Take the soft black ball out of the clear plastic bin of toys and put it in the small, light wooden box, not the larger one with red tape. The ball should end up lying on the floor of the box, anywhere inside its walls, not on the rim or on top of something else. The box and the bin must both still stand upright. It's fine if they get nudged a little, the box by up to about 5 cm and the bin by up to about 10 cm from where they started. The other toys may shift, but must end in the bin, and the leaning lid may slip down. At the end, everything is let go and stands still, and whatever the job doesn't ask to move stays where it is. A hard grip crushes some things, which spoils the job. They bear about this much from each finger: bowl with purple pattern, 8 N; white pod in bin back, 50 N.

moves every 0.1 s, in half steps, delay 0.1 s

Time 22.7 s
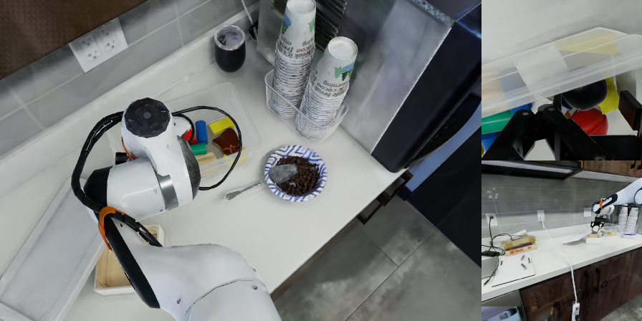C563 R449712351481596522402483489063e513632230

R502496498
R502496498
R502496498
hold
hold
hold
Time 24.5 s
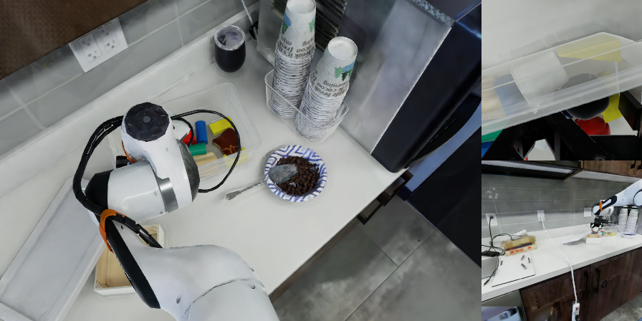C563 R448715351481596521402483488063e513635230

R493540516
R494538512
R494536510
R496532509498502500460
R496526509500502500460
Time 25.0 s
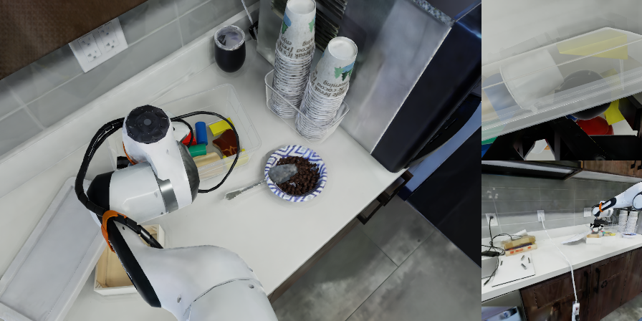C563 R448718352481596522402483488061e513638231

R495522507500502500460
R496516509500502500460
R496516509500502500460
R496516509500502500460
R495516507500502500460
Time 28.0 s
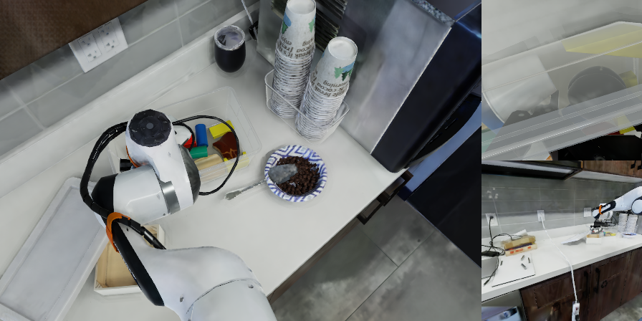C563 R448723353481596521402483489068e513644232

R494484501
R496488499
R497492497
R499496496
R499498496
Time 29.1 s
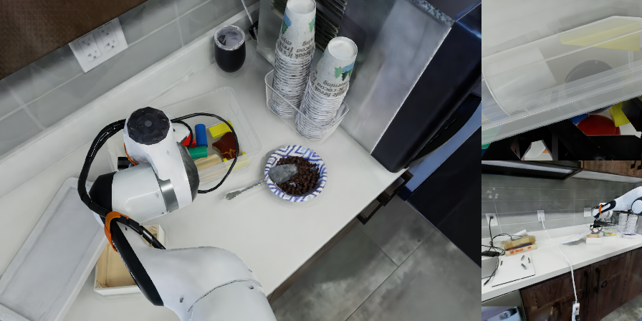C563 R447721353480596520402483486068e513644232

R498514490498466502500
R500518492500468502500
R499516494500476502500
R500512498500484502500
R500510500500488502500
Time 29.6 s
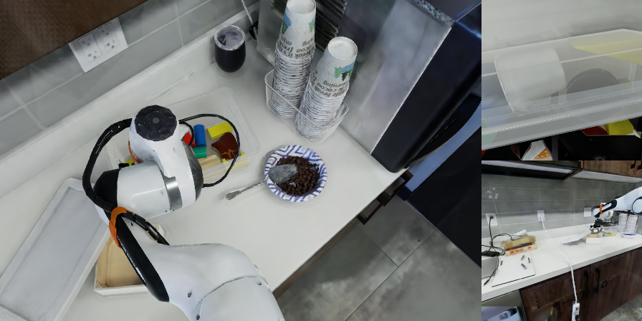C563 R446722351477596516406482473068e514644233

R500510500500490502500
R500510502502492502500
R500510502502492502500
R500510502
R502510502
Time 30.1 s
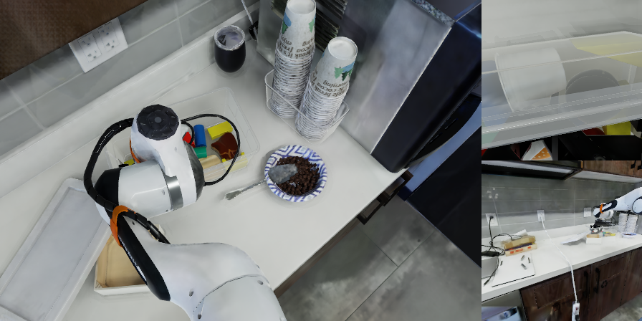C563 R446722351476596516407482469068e514645233

R502510502
R503510503
R503510503
R503508503
R503508503
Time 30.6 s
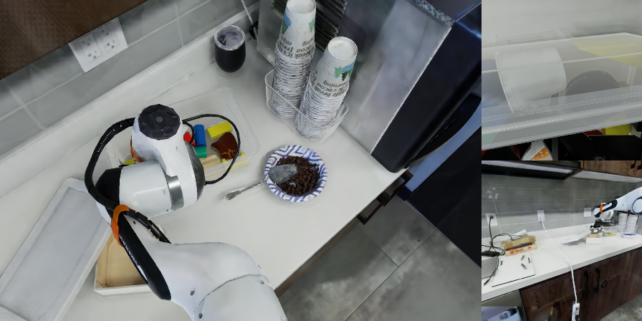C563 R446722351475596515407481468068e514645233

R500508500500502500494
R495508495500502500494
R496508493500502498495
R498508492
R498506492500502498460
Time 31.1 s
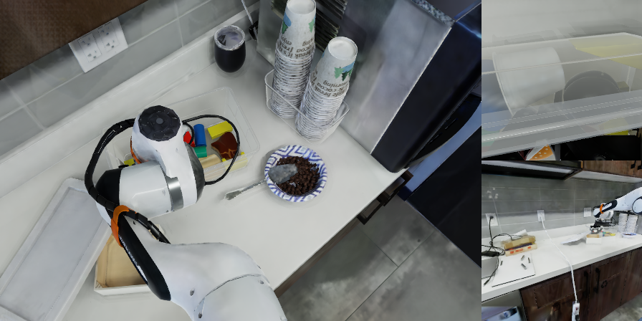C563 R445723351475595516407481468062e514645233

R500506492500502498460
R500506492498502498460
R502504491498502498460
R502504489497502497460
R502504489497502497460
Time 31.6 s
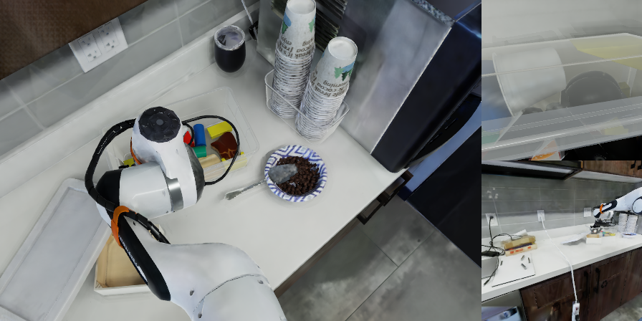C563 R445723351475595517407481468050e514644233

R502504489497502497460
R502504489
R502504489
R502504489
R502504489
R502504489
R502504489
R502504489
R502504489
R502504489
R502504489
R502504489
R502504489
R502504489
R502504489
R502504489
R502504489
R502504489
R508474488
R513442485
R516396478
R517352476
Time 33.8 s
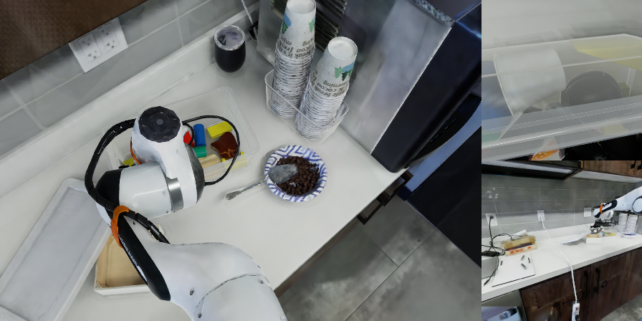C563 R446721351475595516407481468050e515641232

R518316471497496495490
R518350469497496495490
R520350463494492491490
R517374429492484483490
R514384396491474479490
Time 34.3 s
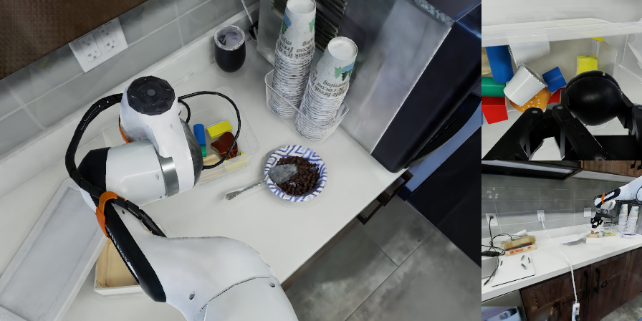C563 R446697348474595515408481464050e516627229

R508412379493472477490
R508434371493474477490
R512456370493476477490
R522466399496482480490
R523468403496484480490
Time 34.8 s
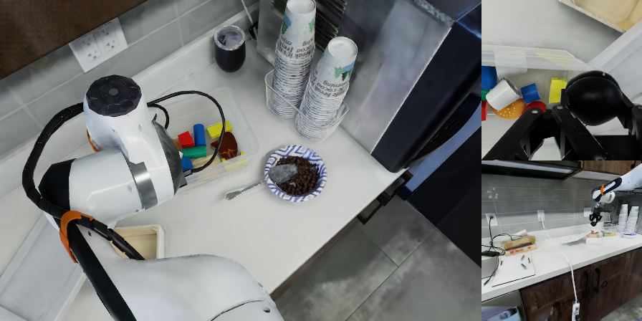C563 R442690330481598508414487450050e515613221

R523468403498482482490
R517466396498480482490
R516462414500484484490
R516470414500484484490
R515478413500482484490
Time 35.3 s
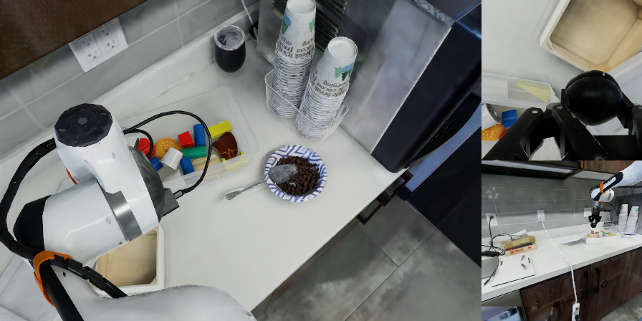C563 R441691314488599503419492441050e515603214

R515486411500480484490
R516482427503484487490
R517492449504486489490
R518496471504488491490
R519502485506490490490
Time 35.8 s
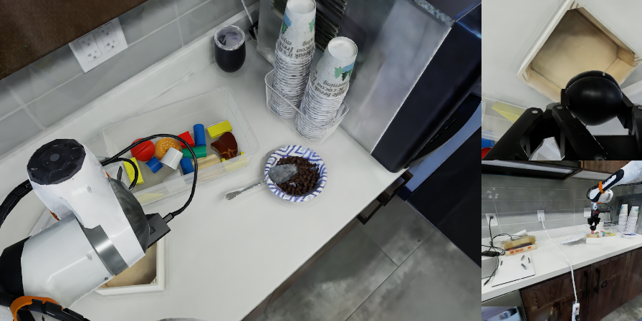C563 R440696301494600498426495433050e515599209

R517502494506492492490
R512496497506492492490
R508492500507494494490
R505488503507494494490
R503488505507496494490
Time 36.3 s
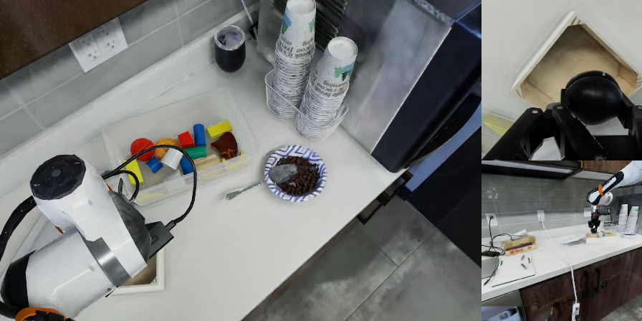C563 R442701298497600497429496430050e515599209

R504490507507496494490
R502490510507496494490
R503486512507496496490
R501482514507498496490
R502478516507498496490
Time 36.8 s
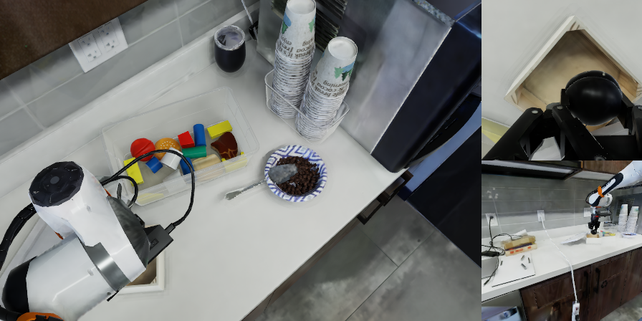C563 R442703296499600496431497428050e514599209

R502474516507500496490
R502474516508500498490
R502474516508500498490
R501474514508500498490
R502476510
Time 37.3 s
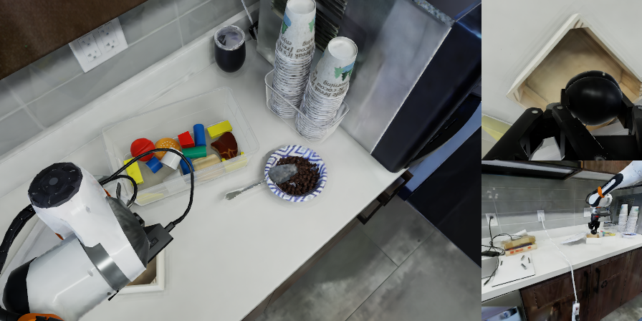C563 R442702298500600499432499427050e514599209

R501482504
R502490500
R503498497
R503502497
R503504497
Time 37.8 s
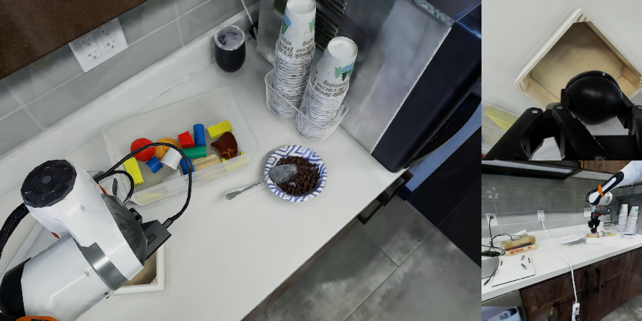C563 R442700299499600501431500427050e515598208

R503504497
R503504497
R503504497
R503502497
hold
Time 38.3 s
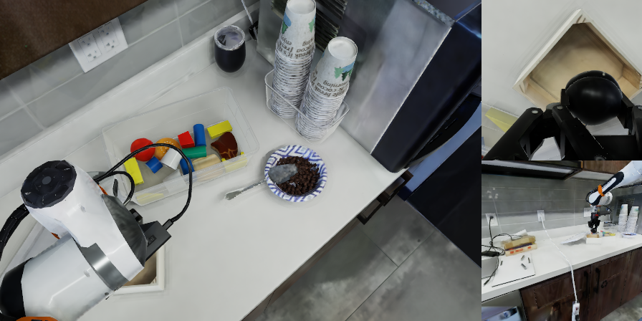C563 R442700298500600501431500428050e515598208

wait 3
R498526502
R497550507
R496552509
R491560514
R489558515
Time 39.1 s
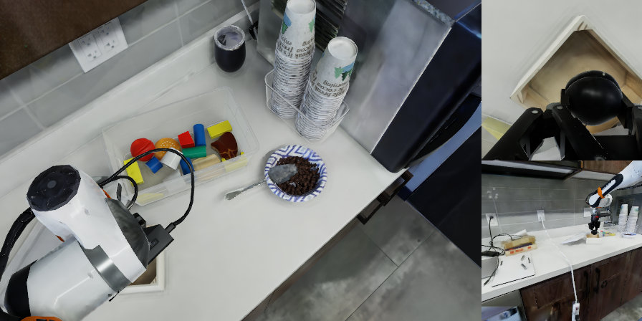C563 R443706298501600499431500428050e514600209

R487552515
R489546515
R489534515
R489530515
R489526513
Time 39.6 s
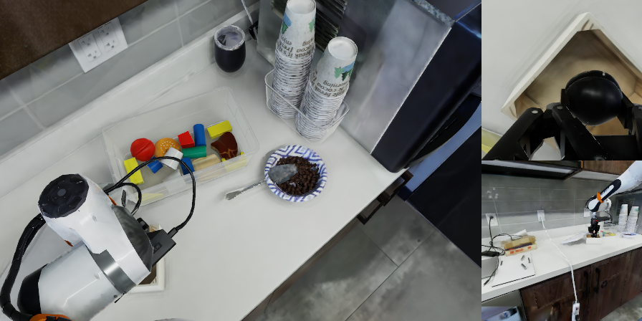C563 R443713298501600499431500428050e512603211

R490526512
R490528512
R490530512
R490526512
R490520512503500503516
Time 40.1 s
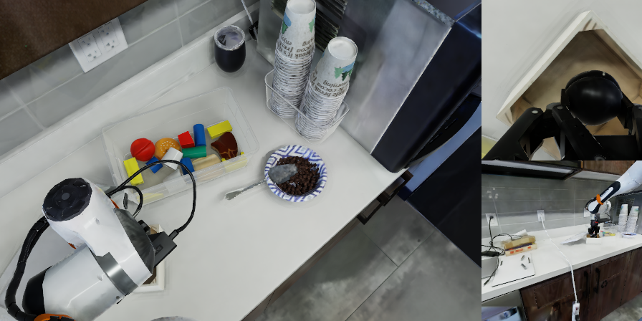C563 R443716298501600499431500428050e512604212

R490514512503500503516
R491510514503500503516
R491508514503500503511
R491508514
R490508512
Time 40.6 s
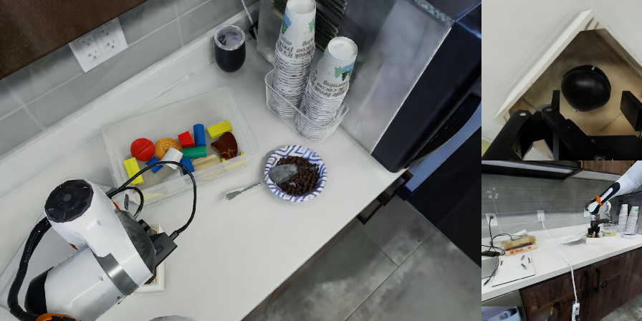C563 R443717298501600499431500428066e512604212

R492508510
R494506508
R495502505
R497500503
hold
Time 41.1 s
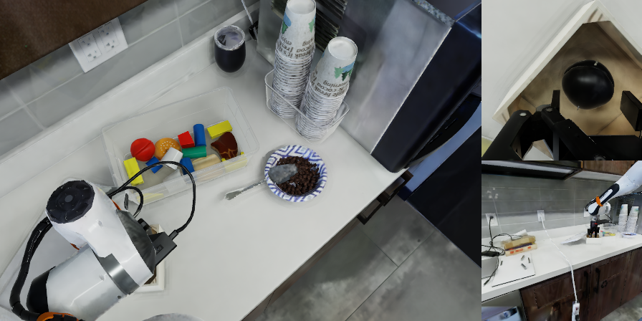C563 R442718300500600500431500428066e511605213

hold
hold
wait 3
R502468498
R502436498
R501392496
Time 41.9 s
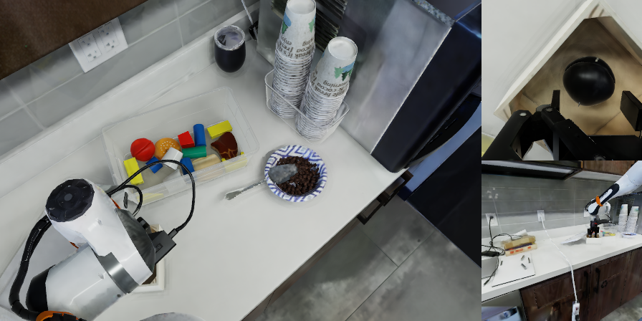C563 R441716301499600501431500428066e512604212

R506360488
R509340484498500498523
R510334479497500497523
R511384477495500497521
R509434477495498497512
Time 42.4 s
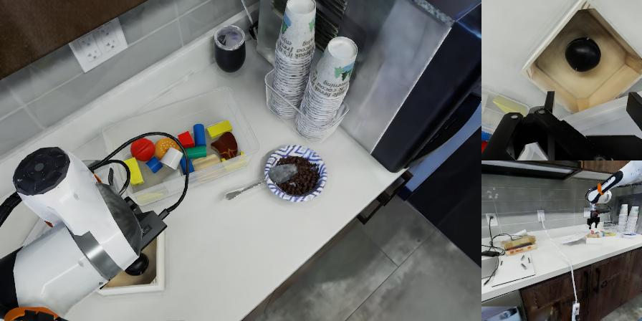C563 R441690302499600502430501428085e514599209

R508478480
R508500482495498497500
R506502482
R506500482
R505500485
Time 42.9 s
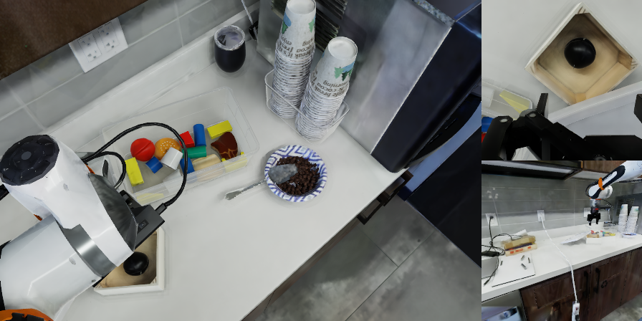C563 R441688301500600501431501428088e515597208

R504498489
R505498493
R503496495
R503496495
R503496497
R503496497
R503496497
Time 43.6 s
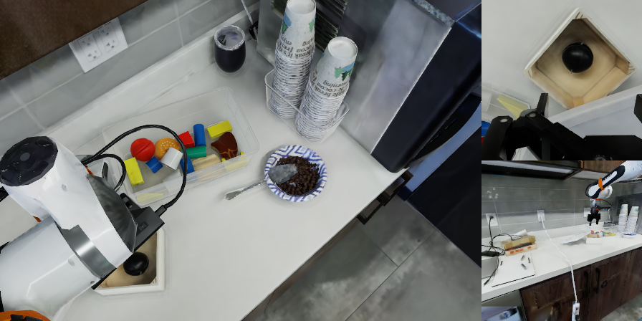C563 R441688300500600500431500428088e515597207

R502496498
hold
hold
hold
hold
